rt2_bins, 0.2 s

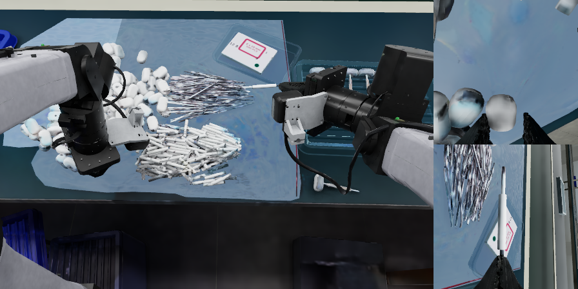R 379 -118 114, 64 64 -42, 52 4 85, 1. L 260 232 18, -16 22 -96, -84 -54 1, 28. Camera 60 -10 557, 42 2 -91, 2 -100 -1

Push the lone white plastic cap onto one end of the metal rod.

0 128 128 128 128 128 128 255 129 127 127 128 128 128 182
